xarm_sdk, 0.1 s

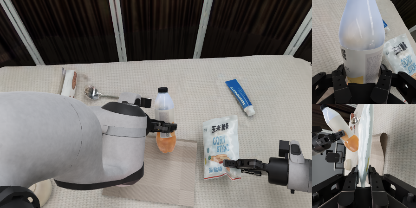R 352 -233 116, 31 88 -35, 5 -39 -92, 16. L 486 -45 131, 28 -67 -69, -47 -72 51, 55. Camera 123 5 878, 51 -3 -86, -5 -100 0
right.set_servo_cartesian([352.2, -233.1, 115.7, -111.0, -9.7, -15.6])
right.set_gripper_position(162)
left.set_servo_cartesian([486.4, -44.9, 131.5, 143.2, -31.2, -11.8])
left.set_gripper_position(550)

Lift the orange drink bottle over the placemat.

right.set_servo_cartesian([348.5, -190.1, 109.5, -111.8, -10.5, -11.2])
right.set_gripper_position(158)
left.set_servo_cartesian([483.1, -22.0, 150.9, 141.1, -38.6, -16.2])
left.set_gripper_position(343)
